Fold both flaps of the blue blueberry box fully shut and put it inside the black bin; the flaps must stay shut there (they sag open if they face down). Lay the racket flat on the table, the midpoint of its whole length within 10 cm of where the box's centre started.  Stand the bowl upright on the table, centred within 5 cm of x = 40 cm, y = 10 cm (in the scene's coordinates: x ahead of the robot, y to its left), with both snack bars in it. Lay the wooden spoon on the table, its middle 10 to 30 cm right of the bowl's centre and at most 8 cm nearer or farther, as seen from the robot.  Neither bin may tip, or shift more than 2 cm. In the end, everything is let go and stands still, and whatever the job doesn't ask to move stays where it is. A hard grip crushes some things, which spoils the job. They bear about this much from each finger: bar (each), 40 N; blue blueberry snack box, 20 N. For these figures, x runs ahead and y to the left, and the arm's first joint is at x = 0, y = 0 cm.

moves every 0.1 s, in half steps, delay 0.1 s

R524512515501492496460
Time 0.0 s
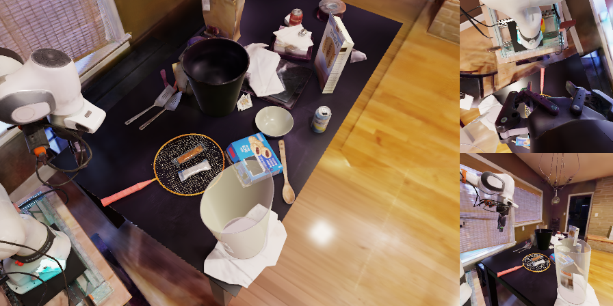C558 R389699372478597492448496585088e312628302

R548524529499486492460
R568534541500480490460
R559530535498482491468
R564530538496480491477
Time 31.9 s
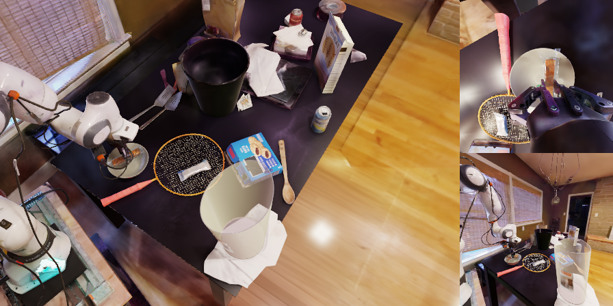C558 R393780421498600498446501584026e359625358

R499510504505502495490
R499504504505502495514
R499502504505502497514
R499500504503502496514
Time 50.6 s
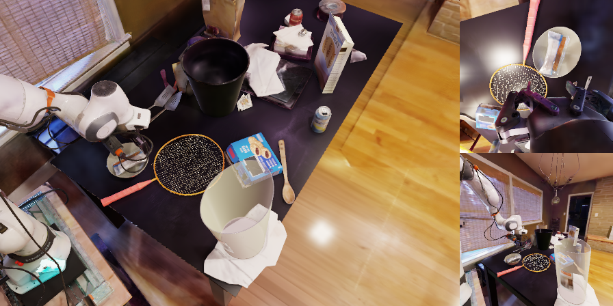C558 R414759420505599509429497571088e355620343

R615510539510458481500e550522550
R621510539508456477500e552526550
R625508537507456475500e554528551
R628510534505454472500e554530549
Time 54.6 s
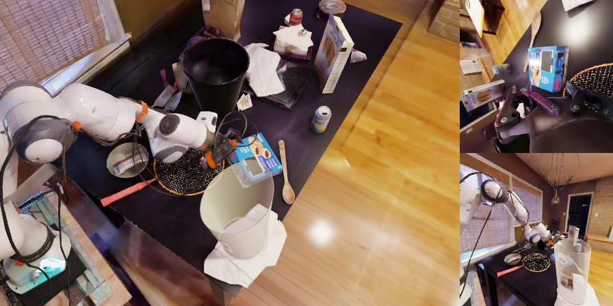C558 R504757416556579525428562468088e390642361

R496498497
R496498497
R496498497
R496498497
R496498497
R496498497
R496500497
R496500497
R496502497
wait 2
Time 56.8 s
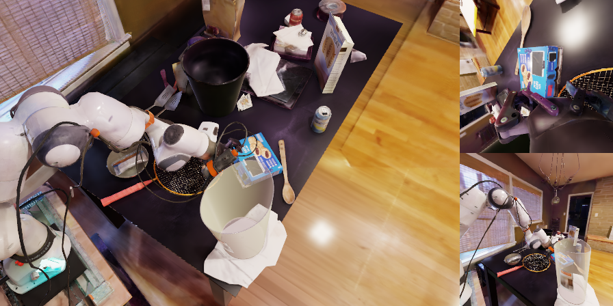C558 R503772414554581524427559466088e397650364

R555588531505502495500
R559576531505502495500
R557552531505502495500
R555534531505500495500
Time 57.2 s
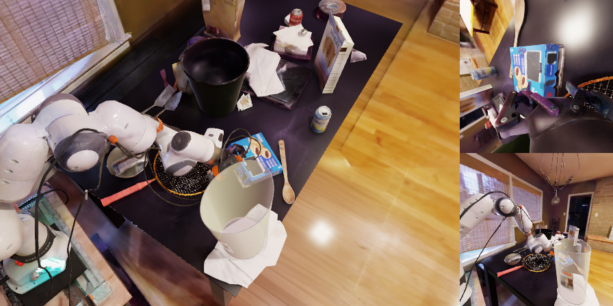C558 R508783416554581524427559466088e402659366

R551520530505500495500
R548516527
R536506523
R527500517
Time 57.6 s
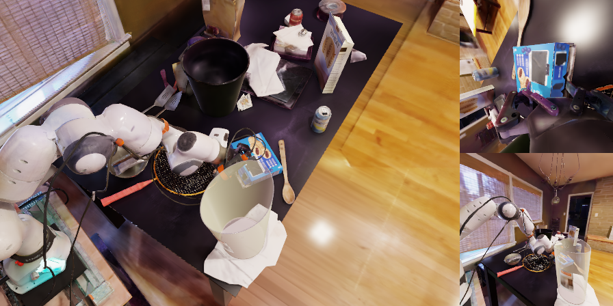C558 R513784419556579525428561467088e405664367

R520492514
R514486511
R517478509
R519468510
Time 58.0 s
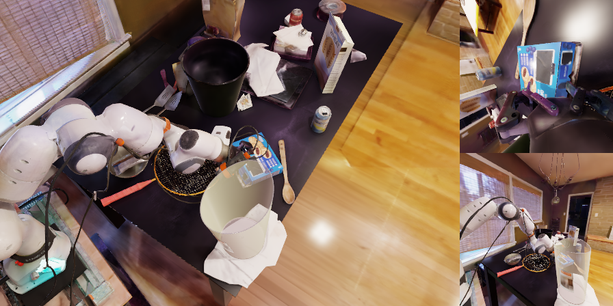C558 R515783420557578525429562468088e405664367

R523466510
R524468513
R509484506
R496498501
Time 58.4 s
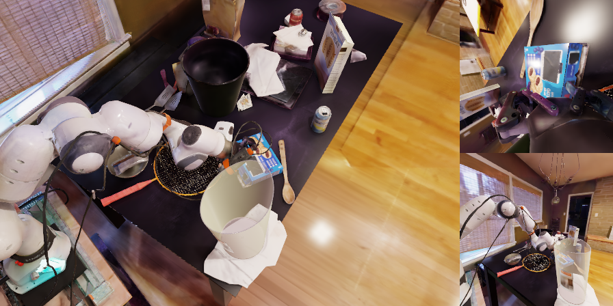C558 R518776421556578526428562468088e404662367

R480512496498500502466
R471520491498500502466
R467518490500500502469
R473512491500500500478
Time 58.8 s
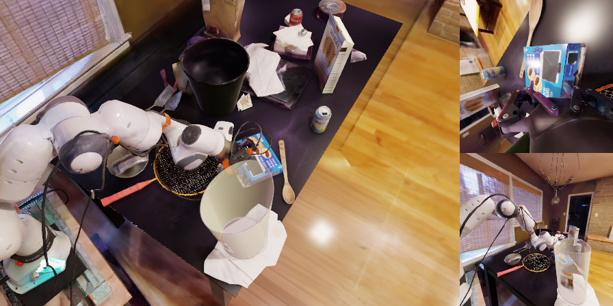C558 R516777420556579525428561468072e404661366

R475508493500500498460
R476508498500500498465
R476508498500500498469
R476510500502500498474
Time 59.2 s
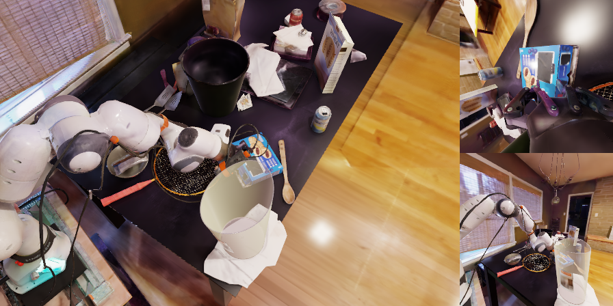C558 R514779419556579525428561467049e403660366

R480508500502500498483
R486506501502500498471
R489502502502500498479
R493500503502500498481
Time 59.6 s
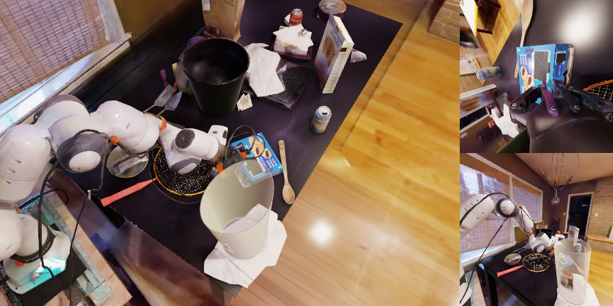C558 R512780418556579525428561467017e403660366

R495500503502500498490
R495500503
hold
hold
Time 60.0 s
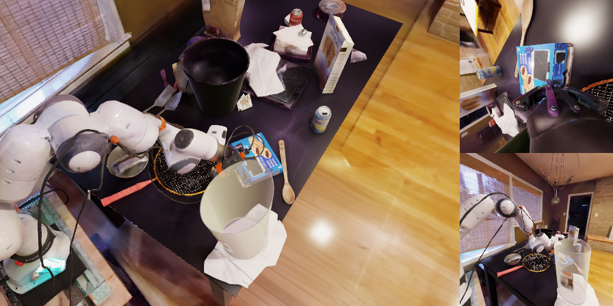C558 R511780418556579525428562467002e403660366

hold
hold
hold
hold
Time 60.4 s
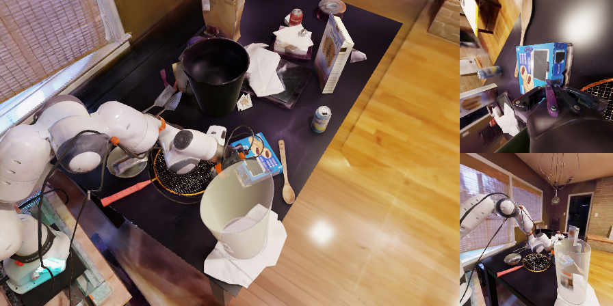C558 R511780418556579526428562468002e403660366

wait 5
R502500500500500500514
R502500500500500500505
hold
R502500500500500500495
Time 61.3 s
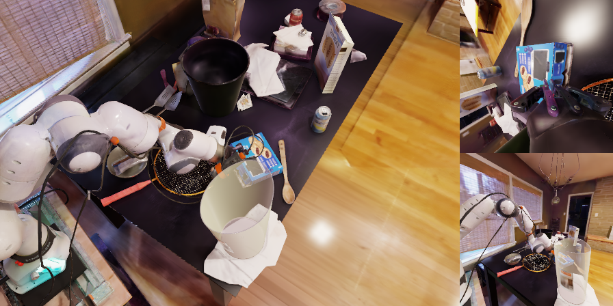C558 R511780418556579526428562468013e403660366

hold
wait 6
R500500500500500500494
R500500500500500500494
R502500500500500500495
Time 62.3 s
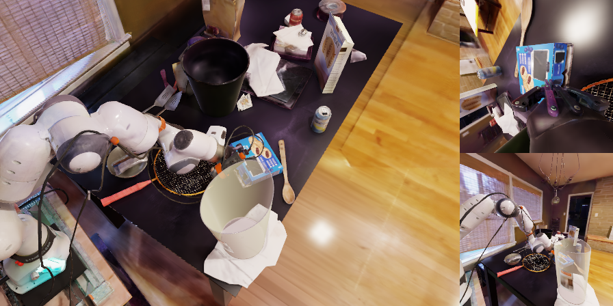C558 R511780418556579526428562468007e403660366

hold
hold
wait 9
R500500500500500500514
R500500500500500500505
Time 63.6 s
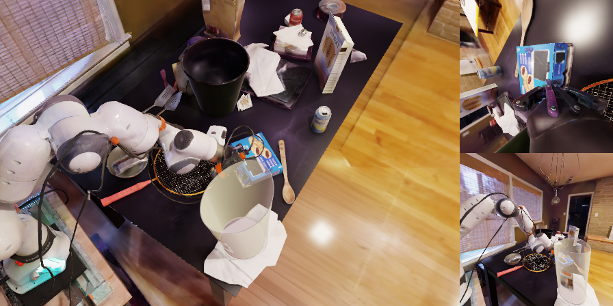C558 R511780418556579526428562468003e403660366

hold
R500500500500500500494
hold
hold
